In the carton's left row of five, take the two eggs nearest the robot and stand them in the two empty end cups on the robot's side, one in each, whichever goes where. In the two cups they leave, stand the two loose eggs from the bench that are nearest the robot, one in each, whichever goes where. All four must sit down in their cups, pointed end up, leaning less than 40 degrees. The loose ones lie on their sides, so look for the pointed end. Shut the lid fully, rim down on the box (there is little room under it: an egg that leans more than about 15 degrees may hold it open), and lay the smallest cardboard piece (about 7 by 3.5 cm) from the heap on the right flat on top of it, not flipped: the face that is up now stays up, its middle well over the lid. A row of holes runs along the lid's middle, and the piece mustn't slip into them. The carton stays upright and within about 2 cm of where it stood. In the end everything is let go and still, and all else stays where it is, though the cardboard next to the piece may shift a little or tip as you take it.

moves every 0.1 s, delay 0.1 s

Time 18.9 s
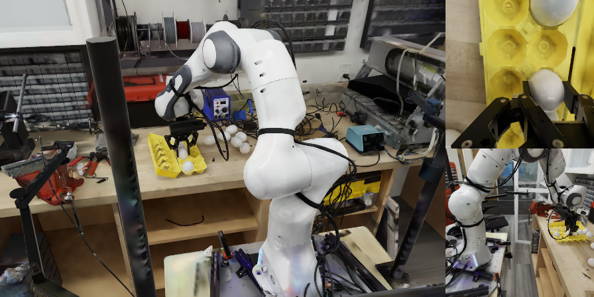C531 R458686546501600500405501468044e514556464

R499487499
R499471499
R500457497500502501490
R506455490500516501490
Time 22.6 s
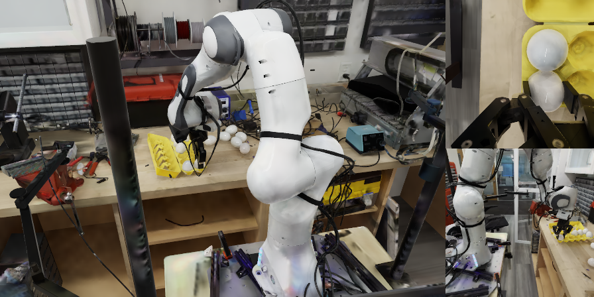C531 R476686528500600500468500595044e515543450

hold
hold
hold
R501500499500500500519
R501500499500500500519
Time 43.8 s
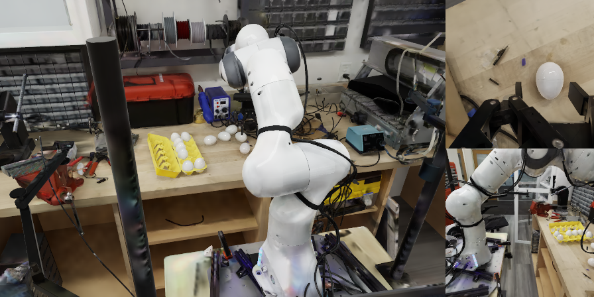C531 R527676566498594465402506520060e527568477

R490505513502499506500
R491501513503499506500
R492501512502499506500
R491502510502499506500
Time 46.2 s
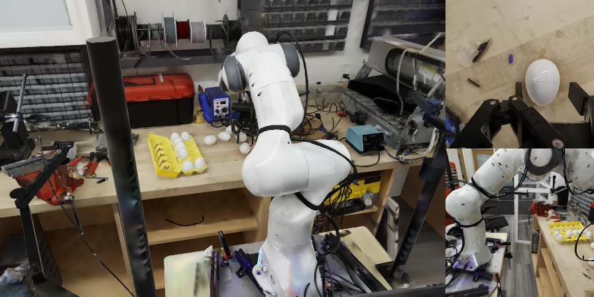C531 R524686567494595468402500519060e527571479

R499508491
R499508492
R499509492
R499508492
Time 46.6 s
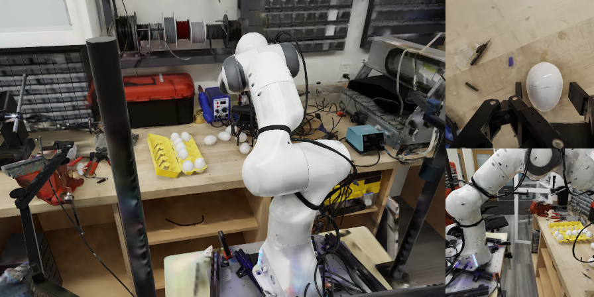C531 R524688566494595468402500519060e527571479

R499506493
R499504494
R499503495
R500502495
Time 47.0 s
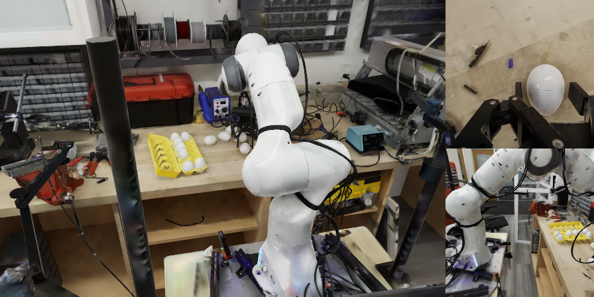C531 R524689566494595468402500519060e527571479

R500502495
R500501495
R500499495
R500497497
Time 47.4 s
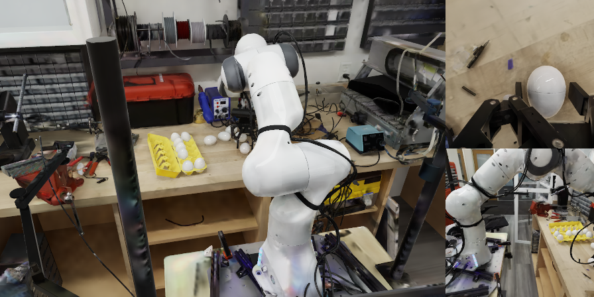C531 R524691565494595469402500519060e526571479

R501495497
R501495498
R501496499
R501498499
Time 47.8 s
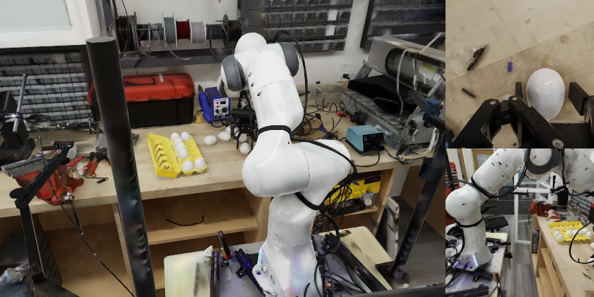C531 R524690565494595469402500519060e526570478

hold
hold
hold
hold
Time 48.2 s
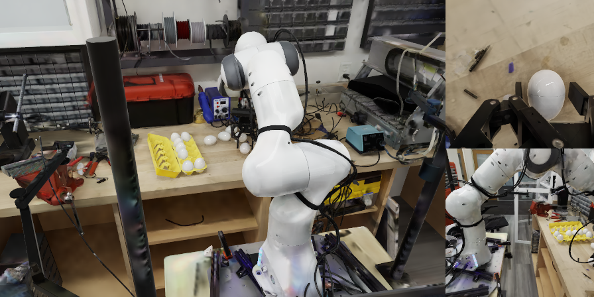C531 R524689564494595469402500519060e526570478

R500501502
R500501502
R501501502
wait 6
R500501501500500500460
R500501501500500500460
R500501501500500500460
R500501501500500500460
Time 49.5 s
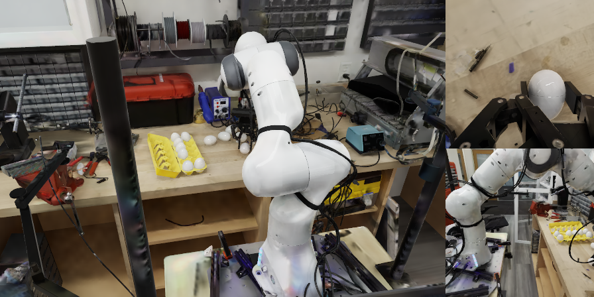C531 R524689564494595469402500519045e526570478

R500501501500500500460
R500501501500500500460
R500501501500500500460
hold
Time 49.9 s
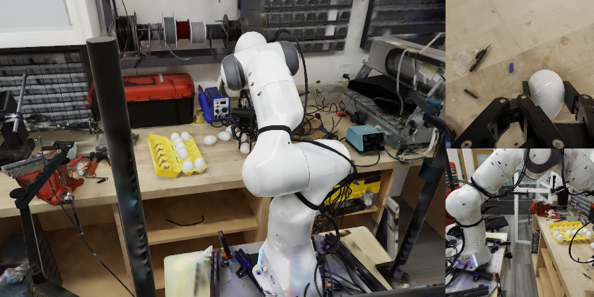C531 R524689564494595469402500519045e526570478

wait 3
R500494501
R500487501
R494474496500505500490
R488462489500509500490
R470465473500523499490
R454472456500534499490
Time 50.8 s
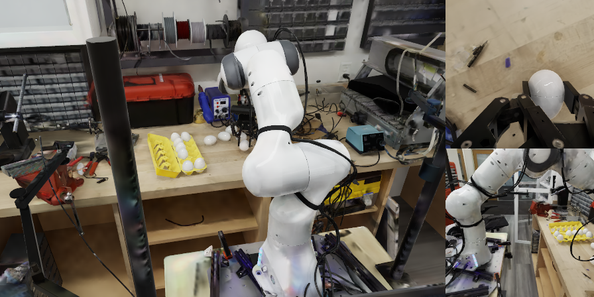C531 R521685566492596472403499526045e525567476

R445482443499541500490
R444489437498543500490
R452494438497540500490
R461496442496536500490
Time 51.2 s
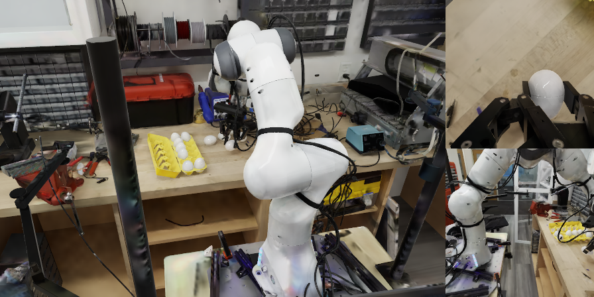C531 R503683556481595477421499562038e521558469

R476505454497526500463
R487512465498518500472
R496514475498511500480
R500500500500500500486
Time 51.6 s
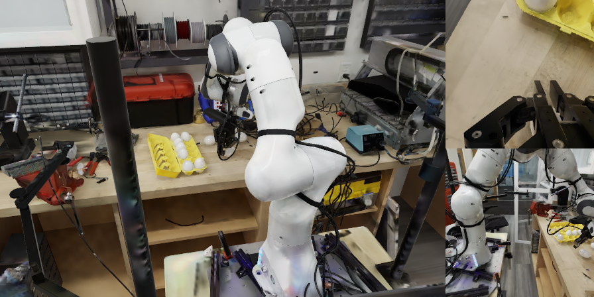C531 R497687547476595480435500576006e518554464

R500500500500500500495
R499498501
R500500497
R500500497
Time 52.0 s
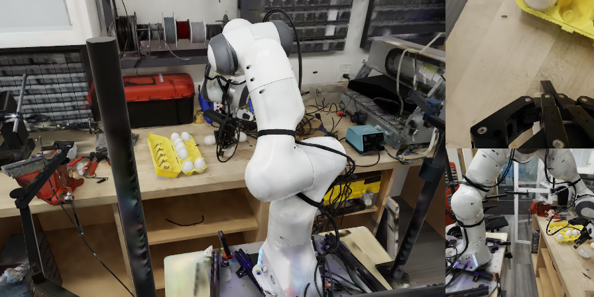C531 R497687548476595481435499576000e518554464

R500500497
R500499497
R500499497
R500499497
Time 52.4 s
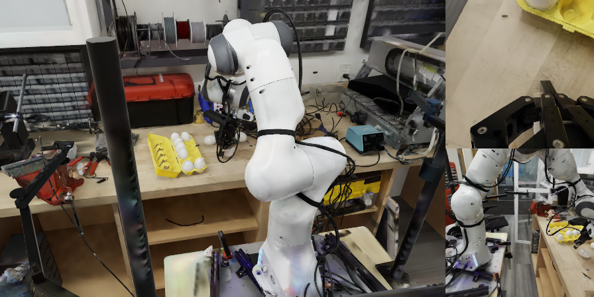C531 R497688548476595480435499576000e518554464

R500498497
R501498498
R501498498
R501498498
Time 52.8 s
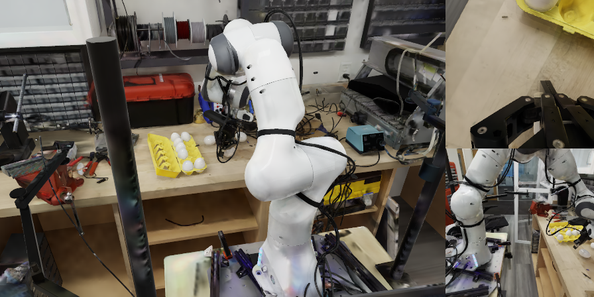C531 R497688548476595480435499576000e519554464

R501498498
R500497499
R500490499500501500540
R500484499500501500540
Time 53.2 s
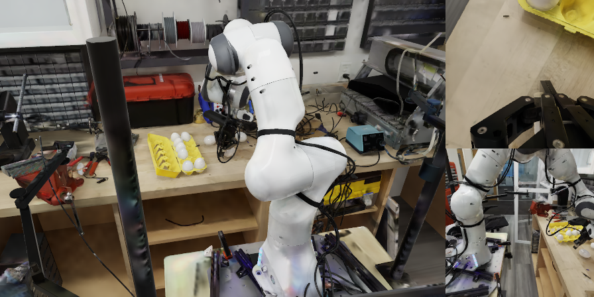C531 R497688548476595480435500576003e519553464

R503469502501500498540
R506456504502500496540
R514457510505500492540
R518464513507501490540
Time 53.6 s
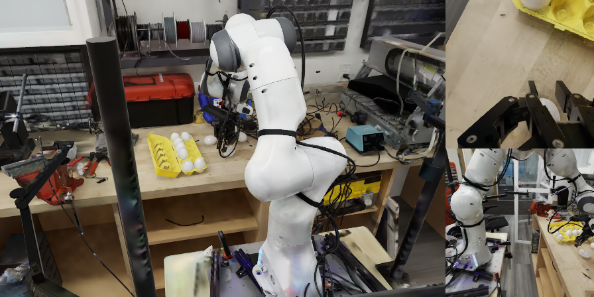C531 R499678552480597484435499576038e520550461

R518475512507501489540
R514487508505500490534
R512494507505500491525
R511497507505500492516
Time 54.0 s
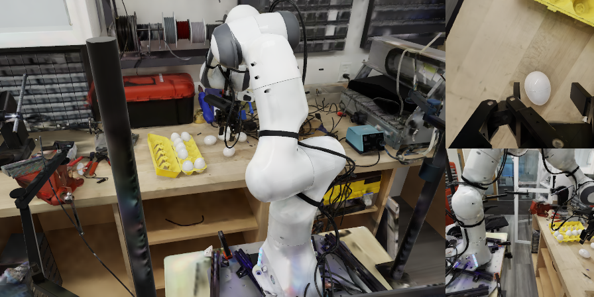C531 R504671556489599491435500576073e520547458

R510497507505500493507
R509497506504501494500
R508497505503501494500
R506498502503500495500
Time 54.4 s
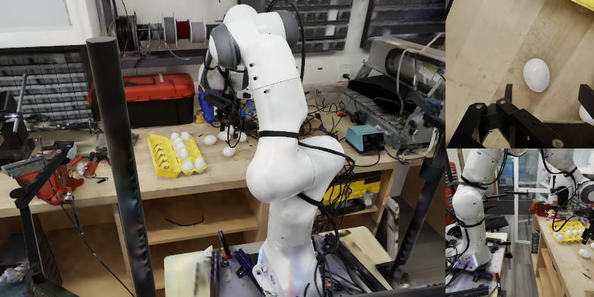C531 R506670559494600495435500576080e519547457

R506498503503500495500
R506497503503500496500
R506497503503500496500
R505498501502500497500
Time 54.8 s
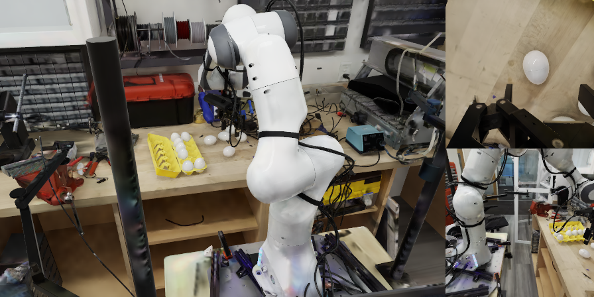C531 R508669561498600498435500576080e519547457

R503499499
R502500498
R501500498
R501500497
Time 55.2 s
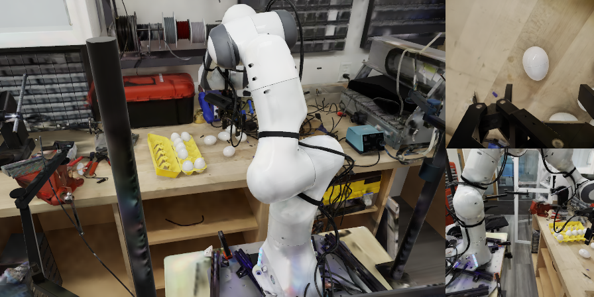C531 R509669561499600499435500576080e518547457

R500500497
R500501498
hold
hold
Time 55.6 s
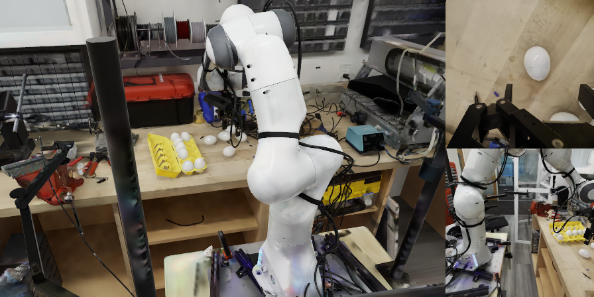C531 R509669561500600499435501576080e517547456

hold
hold
hold
hold
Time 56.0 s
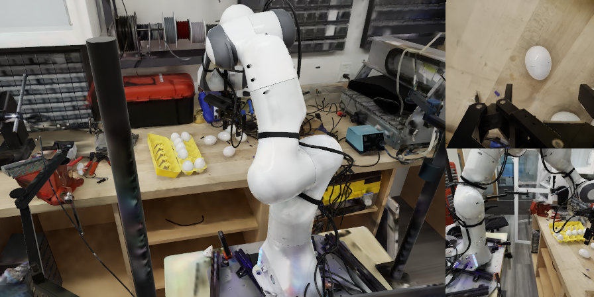C531 R509669561500600499435501576080e517547456

hold
R499503500497498502483
R499506501495496504483
R499512502489491509484
R498519504484486514494
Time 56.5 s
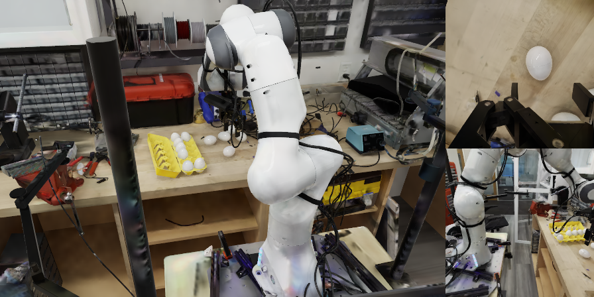C531 R509669559499600496433502574063e518548458

R498522509483484517500
R498525513484484518500
R496523514487487515500
R493520513490490512500
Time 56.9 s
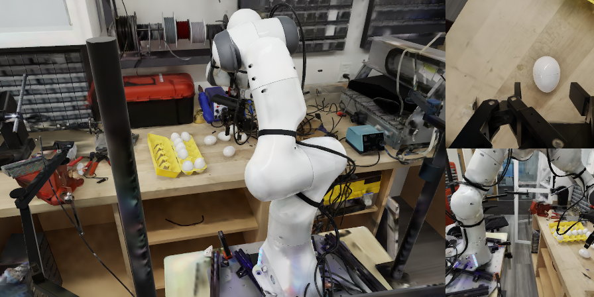C531 R511674559487597480424503565062e522553464

R491514512493493509500
R489509510495495507500
R490505508497497505500
R492503506497497505500
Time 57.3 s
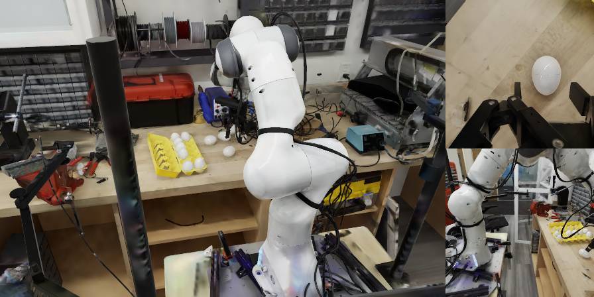C531 R510677561484596476421502561062e523558469

R493503505497498505500
R494504505498498504500
R496504506499499503500
R498503505
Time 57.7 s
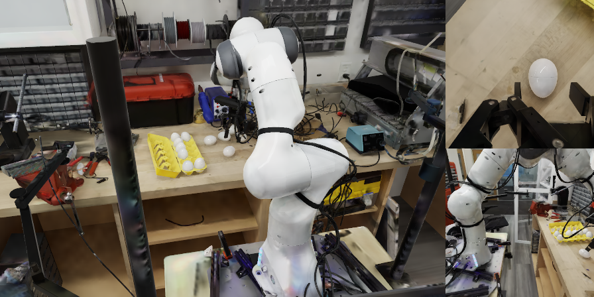C531 R509677561482595474420501560062e523559471

R498501504
R498499502
R499498501
R499498499
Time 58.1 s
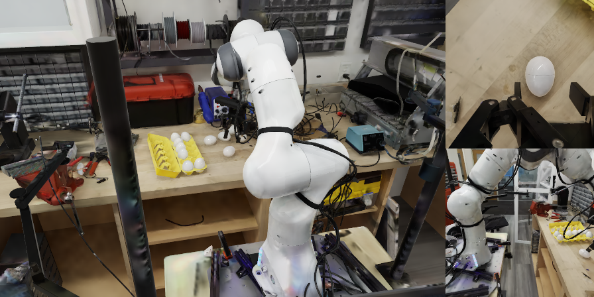C531 R509678562481595473420501560062e523561472

R500499498
R500499498
R500499498
R501499498
R500499498
R500499498
R500499498
R500499498
R500499498
R500499498
R501499498
R500499498
R501499498
R499504497
R498509495
R496517494
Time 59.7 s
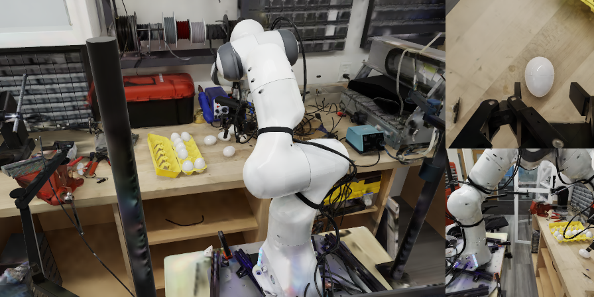C531 R509678561481594473420501560062e523561472

R495522494
R494523497
R495522499
R496520501503500499500
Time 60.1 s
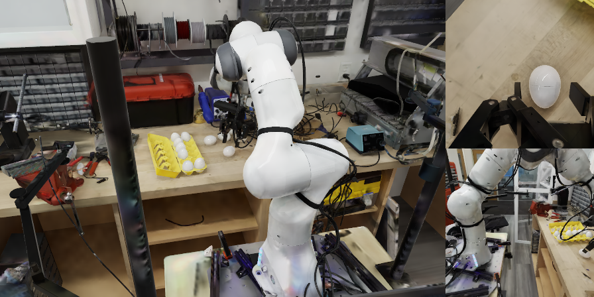C531 R507683558481594472420502560062e523561472

R497519503503500499500
R497518504503500500500
R498516505
R498516505
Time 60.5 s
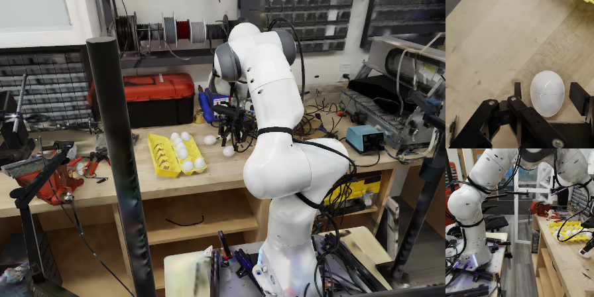C531 R506686556481594472420502560062e522561471

R499517505
R498516505
R499514506
R499512507
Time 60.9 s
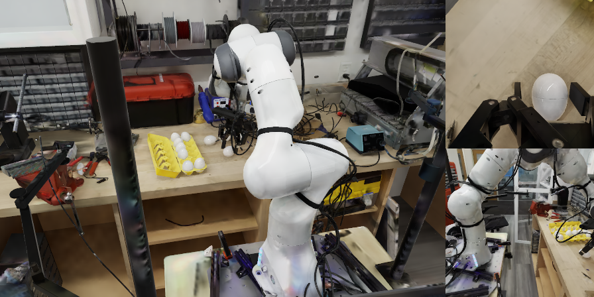C531 R506688556481594472421502561062e522561472

R499510508503499500500
R499509508503499500500
R499508506
R500505504
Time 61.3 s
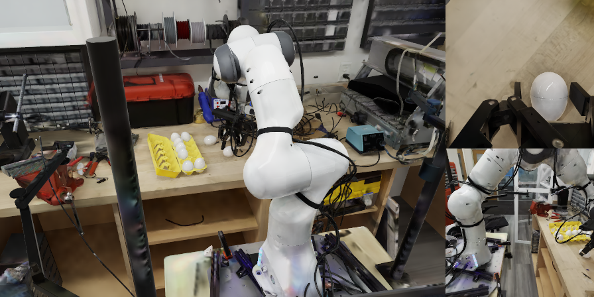C531 R506690557481595474420501561062e521562472

R500502503
R500500503
R500499503
R500499502
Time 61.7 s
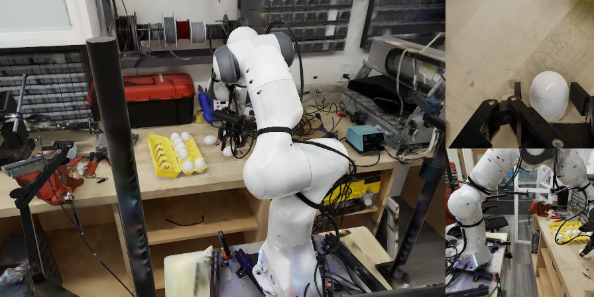C531 R506690557481595475420500560062e521563472

R500499502
R500499502
hold
hold
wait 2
